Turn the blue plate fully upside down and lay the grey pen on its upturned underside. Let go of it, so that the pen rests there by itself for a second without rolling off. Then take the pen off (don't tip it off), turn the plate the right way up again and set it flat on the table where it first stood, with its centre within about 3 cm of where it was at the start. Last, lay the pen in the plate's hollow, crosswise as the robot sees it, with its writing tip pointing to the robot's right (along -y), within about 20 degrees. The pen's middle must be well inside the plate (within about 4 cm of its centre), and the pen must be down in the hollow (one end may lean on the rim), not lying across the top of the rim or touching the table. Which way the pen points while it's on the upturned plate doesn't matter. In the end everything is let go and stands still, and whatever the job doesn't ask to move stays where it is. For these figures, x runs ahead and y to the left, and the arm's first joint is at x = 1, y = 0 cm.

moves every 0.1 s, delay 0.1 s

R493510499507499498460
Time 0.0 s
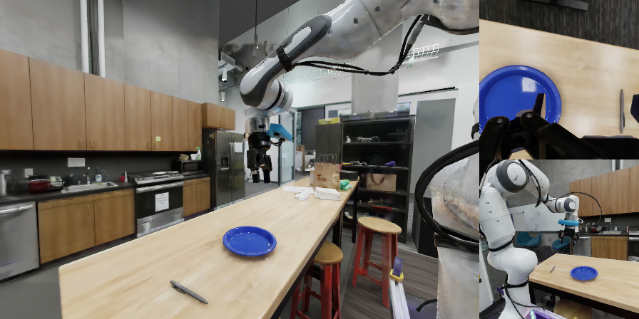C503 R522532383508597476448484416088e591435311

R486520498513498495460
R475538496525496491460
R466552493533495487460
R461561491538495486465
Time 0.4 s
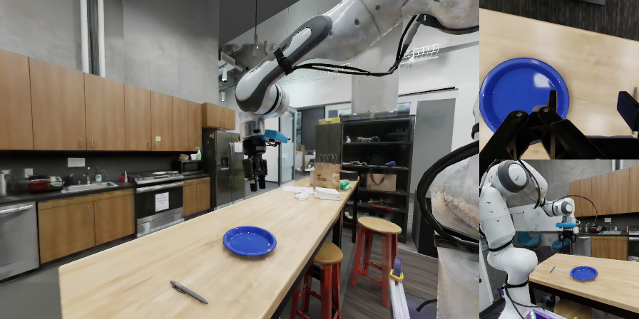C503 R517538383514598490450498413061e589435311

R459565490540495486474
R461568494540496486483
R461569497540497487493
R460574501540498487500
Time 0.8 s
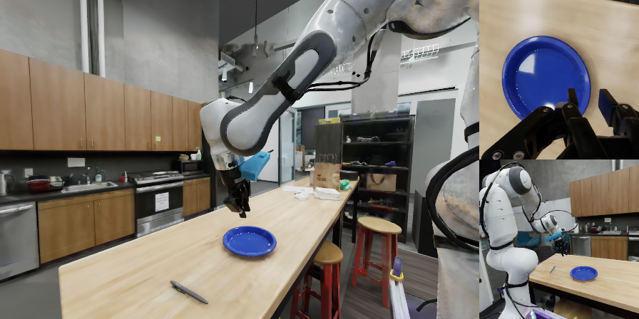C503 R507556380530590531459541419030e578437312

R459578503540499488500
R464574507535501489500
R467568510530501491500
R475552513522502494500
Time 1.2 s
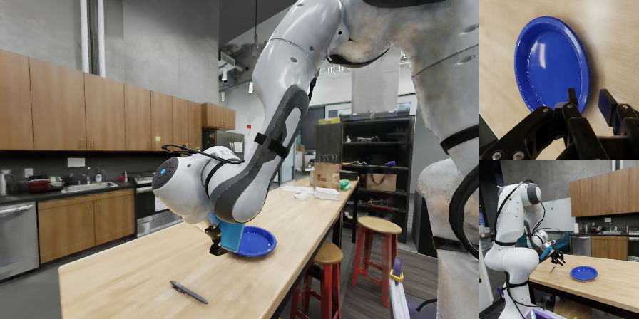C503 R499578378539568562469573439030e555445321

R481537515516502496500
R487518515511502498500
R490504514508501500500
R492496511506500501500
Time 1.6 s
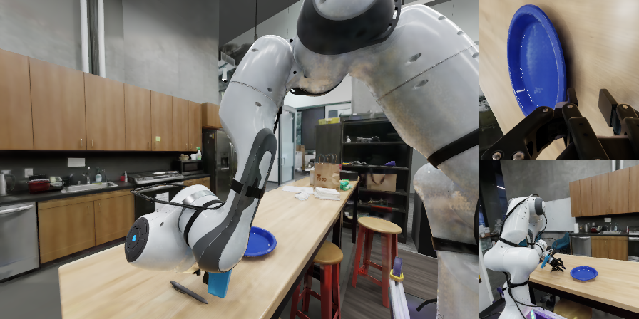C503 R495592379544557570473582450030e539457325

R493493508505500501500
R495492506504500501500
R496493505504500500500
R497495504
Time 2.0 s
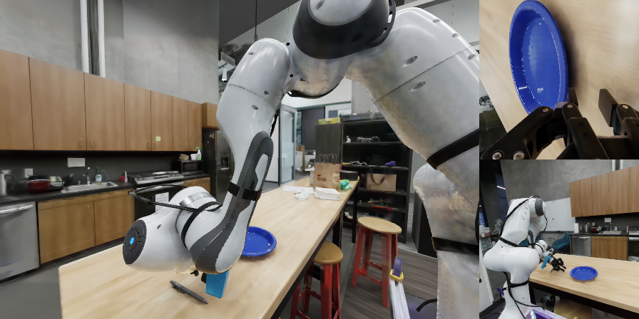C503 R494591380544556571472583452030e538458325

R498497503
hold
hold
hold
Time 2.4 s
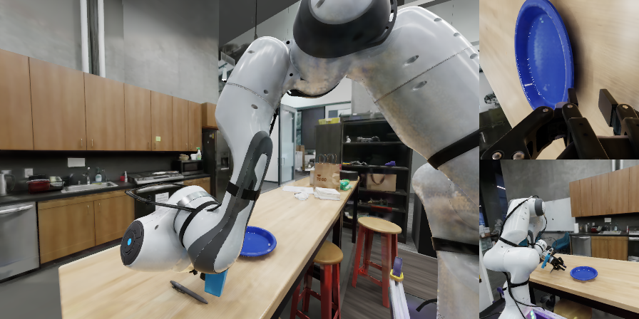C503 R494590381543554572472584454030e538458324

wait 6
R503504504
R506508508
R511511516
R515513522
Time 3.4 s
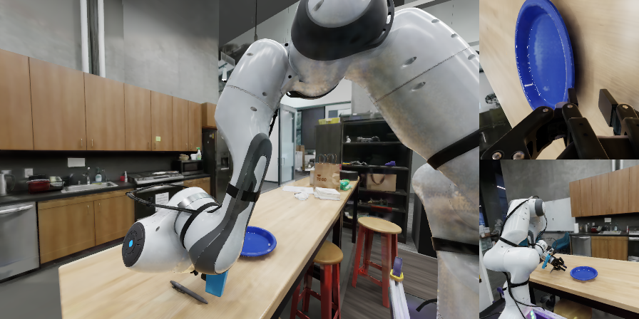C503 R494590383544553573473585454030e537459325

R515512523
R515510522497500502500
R513507517497500502500
R511505512497499502500
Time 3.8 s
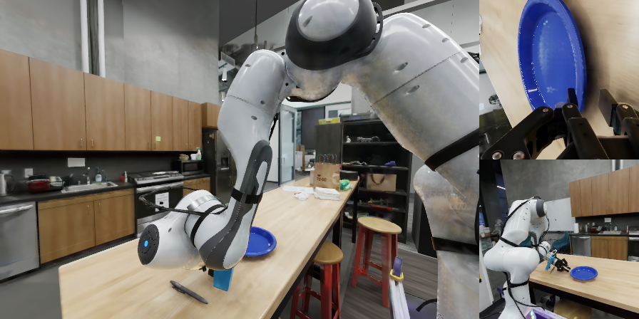C503 R498593390545552573473586456030e537460327

R509504507497499502500
R508504504497499502500
R507503501497499502500
R506503500497499502500
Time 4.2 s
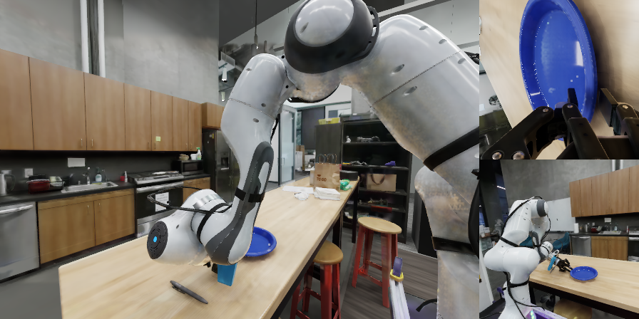C503 R500593393545552573473585456030e537460329

R506502499497499502500
R505502498497499502500
R505502498497499502500
R505502497497499502500
R505502497497499502500
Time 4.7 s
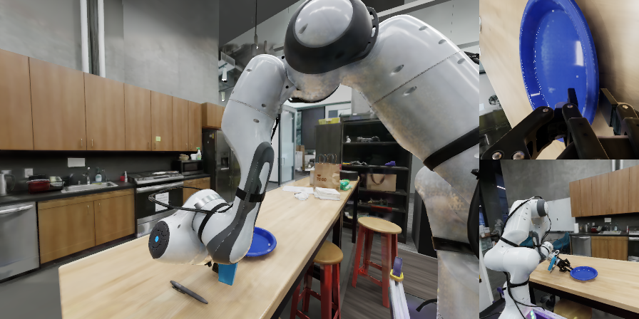C503 R500594394544552573473585455030e538460329

R505500498
R504498499
R502496499
R500497499
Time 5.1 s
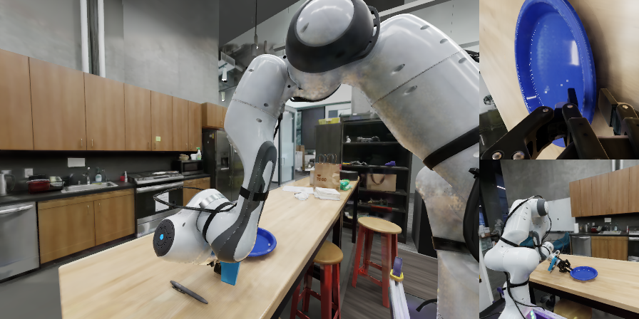C503 R501594394543554572472584453030e539459329

R499498498
hold
R499501499
R499502499
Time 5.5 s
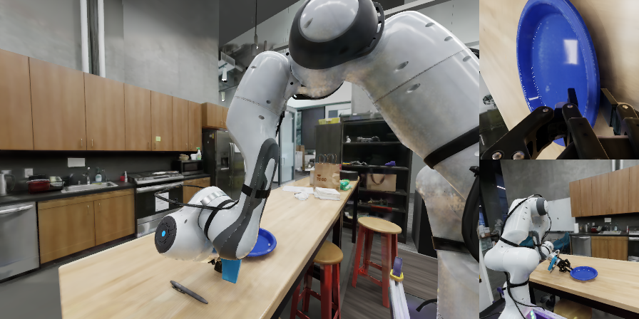C503 R501593393543555572472584453030e540458329

R499502499
hold
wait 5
R500501501500500499470
R499500501500500499470
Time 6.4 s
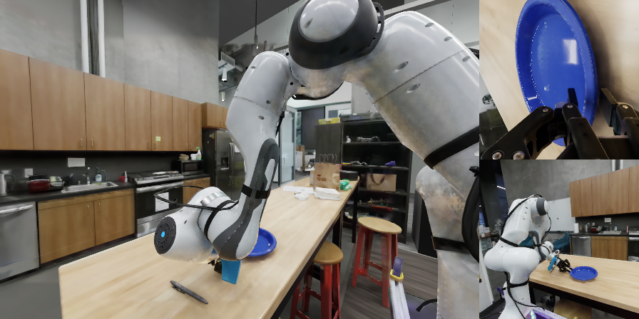C503 R501594393543555572472584453028e540459329

R499500501500500499473
R499499501500500500482
R499499501500500500489
R499499501500500500489
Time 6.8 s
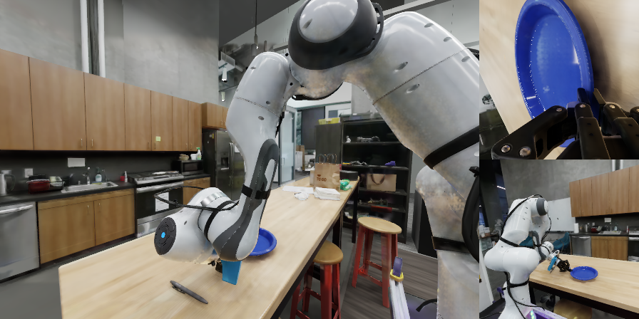C503 R501594393543555572472584453010e539459329

R498499501500500500489
R499499501
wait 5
R501492502
R501483503
R504465507
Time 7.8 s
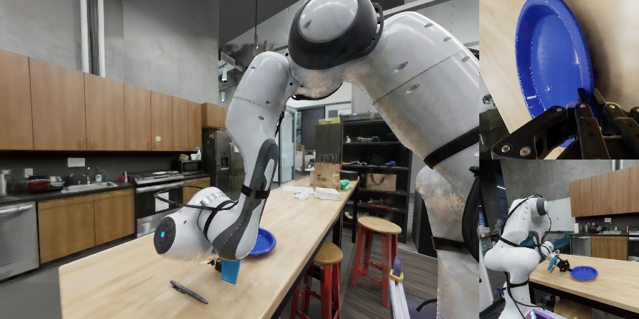C503 R501594393543555572472584453010e539459329

R508449510
R516430519496500501490
R525418525493501503491
R533412529484503508491
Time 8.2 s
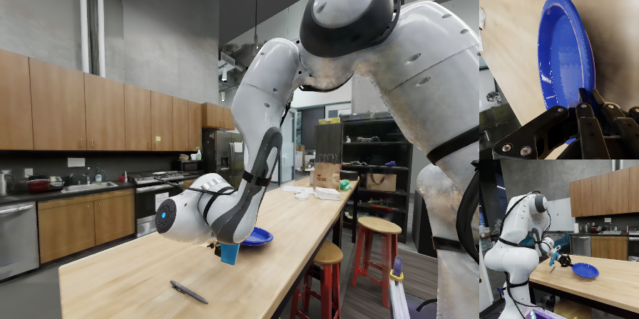C503 R500581399542554573472584454007e546453327

R536411530476505513493
R537418530470508519495
R536424530467511523500
R534442528468513526500
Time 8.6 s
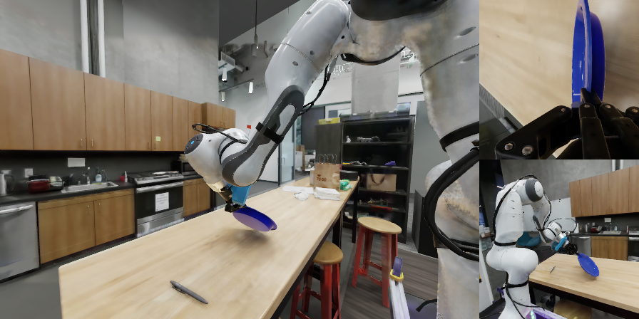C503 R509556411541572556459569441003e566441323

R530457529469515528500
R528473528472516529496
R527482528473517530496
R530488526476518531496
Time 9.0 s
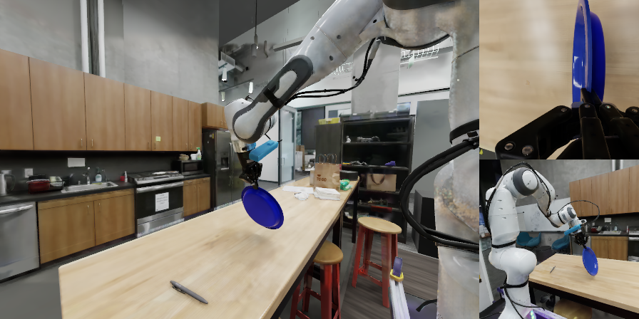C503 R521541420526594523433535435003e579437320

R533490523477519532496
R537493519479519532496
R539495517480520533496
R542499513482520534496
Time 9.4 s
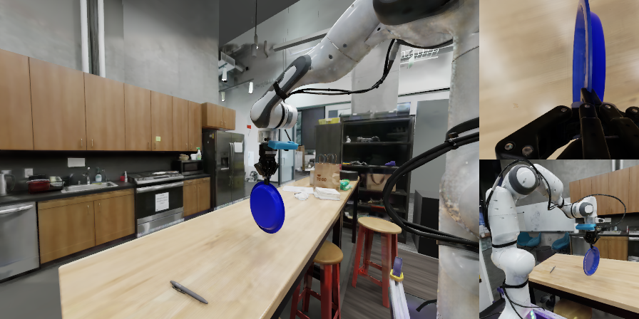C503 R534539426496600497415496447003e584437323

R545502511484520535496
R548506507486520536496
R551510503488520537496
R554516497491520538496
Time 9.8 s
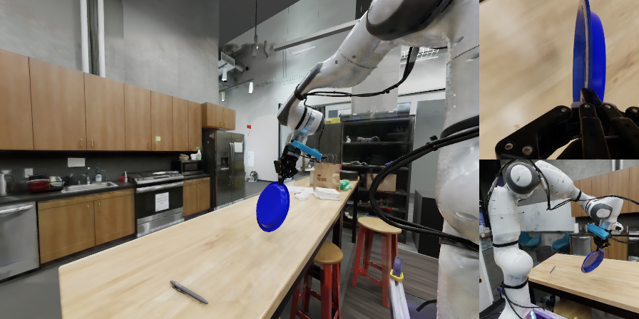C503 R549540429461591485414458470003e588438327

R557521492493521539496
R560530487495520540496
R562537485497520540496
R559552487499517536496
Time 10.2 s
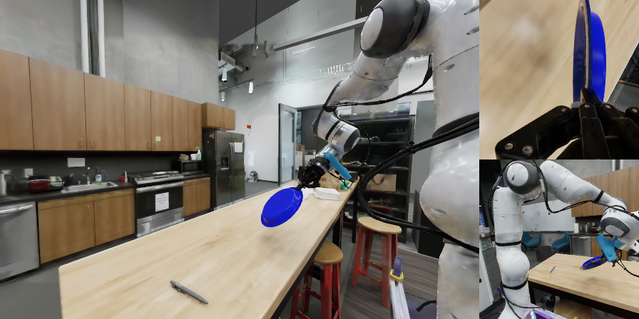C503 R568546426427567488434426492003e592441334

R555565491500514531496
R546579498501509521496
R539589504501505514496
R530585510502502507496
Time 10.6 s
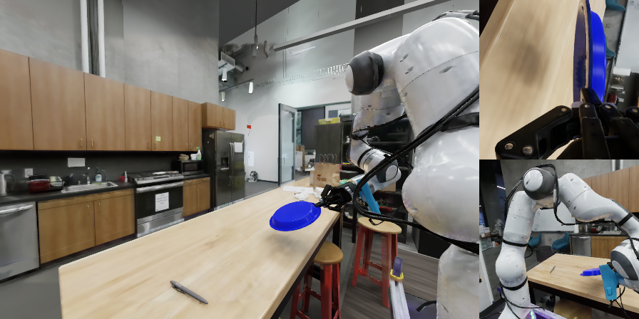C503 R585564419409542499458409501003e596451352

R523578513502500504496
R517564513502499502496
R514551513
R511538513
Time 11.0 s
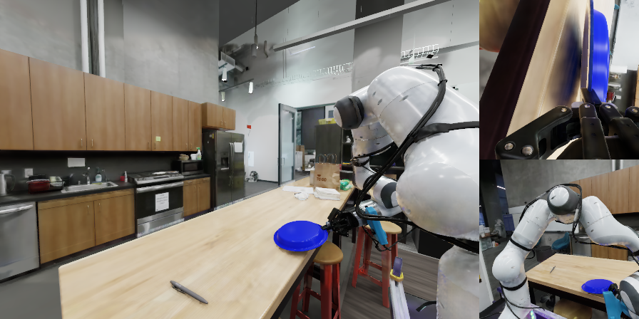C503 R591587419407538499462408502003e599467369

R509532512
R507525511
R506520510502502499495
R506516509502502499495
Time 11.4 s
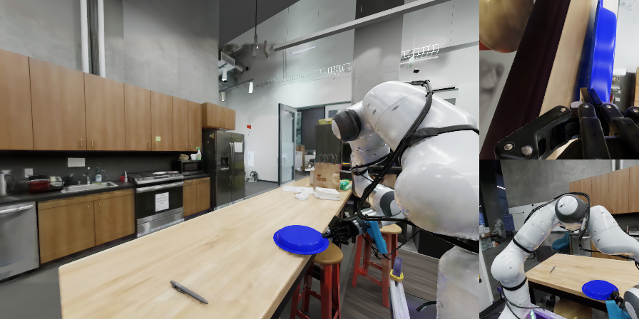C503 R593594420407537498463407501004e601475374

R505513508502502499495
R505510508502503499495
R505509508502503499495
R505508507502503499495
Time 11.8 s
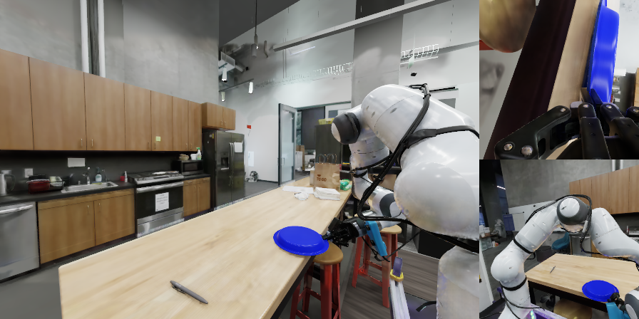C503 R593596420407537498463407501005e602477375

R505507508502503499495
R505507508502503499495
R505506507501502499495
R504505505
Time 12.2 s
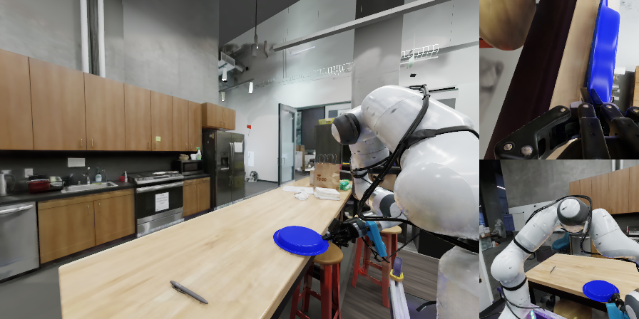C503 R593597421407536499464407501005e602477375

R503504504
R502502502
R501501501
hold
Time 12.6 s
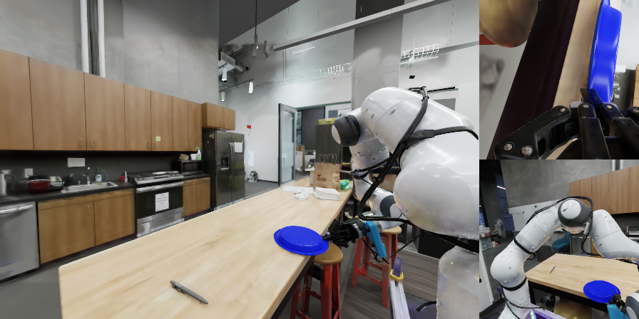C503 R594598422407537500463407500005e602478375

hold
hold
hold
hold
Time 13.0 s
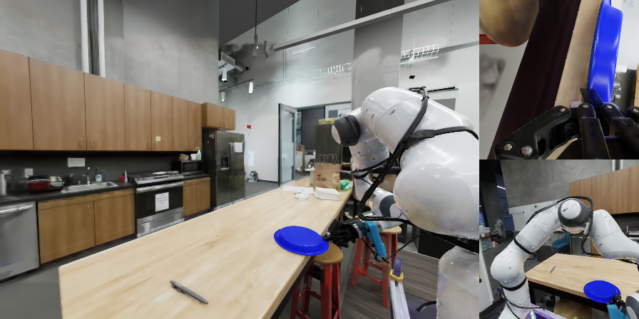C503 R594598422407537500463407500005e602478375

R500499499500500499525
R500499499500500499525
R499499499500500500525
R496495498500500502516
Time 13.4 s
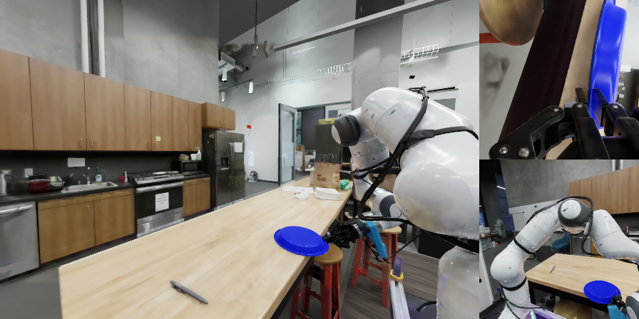C503 R595600423408539500461408500019e602478375

R496494498500500502507
R496494498
R496494498
R496494498
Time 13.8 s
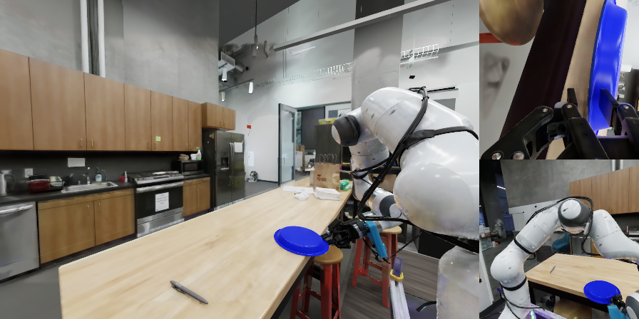C503 R595600423408539500461408500031e602478375

R497495498
R498496498
R499497499
R500498500
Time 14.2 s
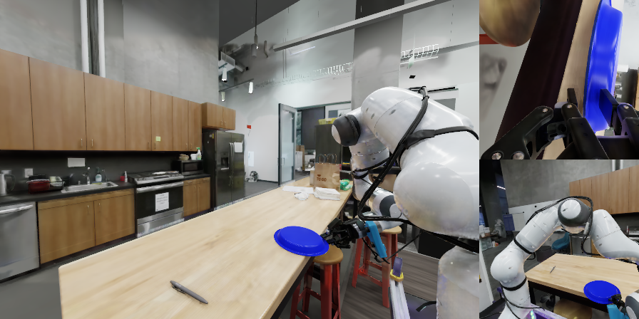C503 R594599422407538500462407501031e602478375

R508494500
R516489500
R520474498500499495500
R522459495500498490500
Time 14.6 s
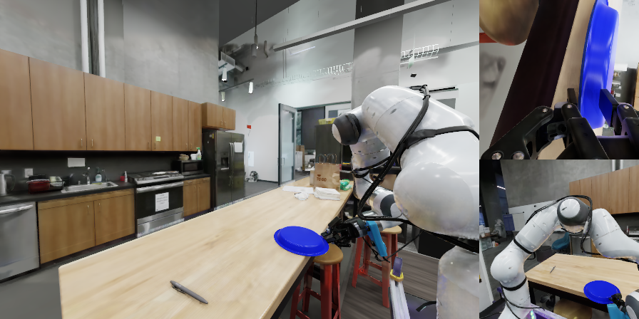C503 R595597422407538501462407500031e602476374

R499447486499493483500
R474439479499490476500
R446446472499487472500
R427453467501485471500
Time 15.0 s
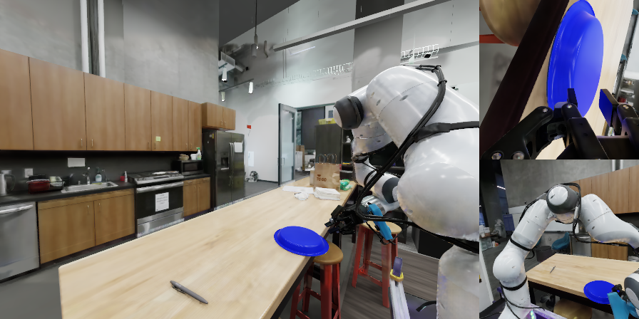C503 R596584421414550496450414496031e597463365

R420464461502484473500
R422472458504484474500
R427479457505485476500
R431482459507485478500
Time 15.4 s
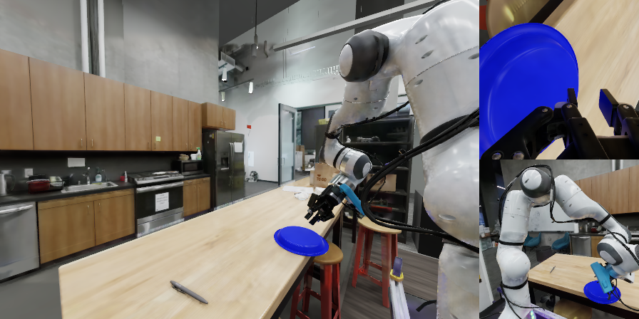C503 R570573411432571483431430484031e587444341

R432485461508484479500
R433488463509484480500
R433491465510484481500
R433494467511484481500
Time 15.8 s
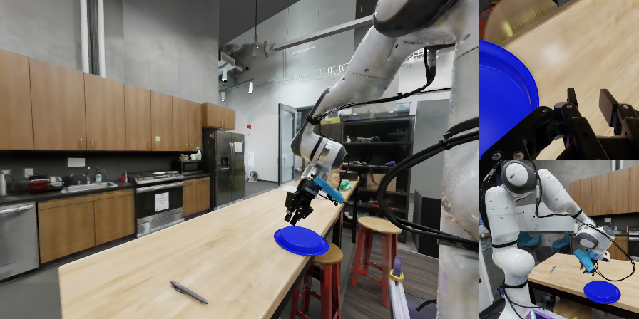C503 R547569398450583477424445467031e590437323

R433497468512484482500
R432499469512483483500
R432501469512483485500
R431504470513483486500
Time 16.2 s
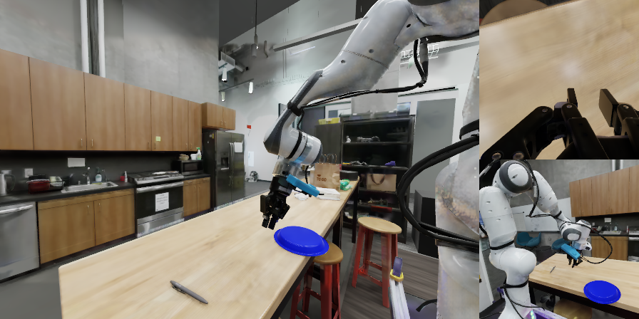C503 R524568384469592477424461448031e589436316

R430506470513483487500
R428509471513483487500
R426513473513483488500
R422517475513483489500
